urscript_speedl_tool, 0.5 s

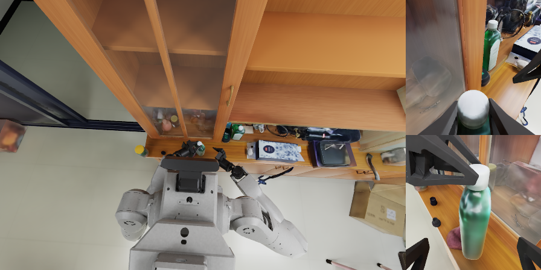R 47 1076 263, -75 28 60, 62 0 78, 89. L -24 1042 317, 76 32 56, 59 0 -81, 30. Camera 1274, 0 94 34, 100 0 0

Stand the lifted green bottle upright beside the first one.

speedl(in_tool([-0.014, 0.007, 0.115, 0.00, -0.01, 0.00]), a=5) # right
rq_move(0) # right
speedl(in_tool([0.000, 0.000, 0.000, 0.00, 0.00, 0.00]), a=5) # left
rq_move(255) # left
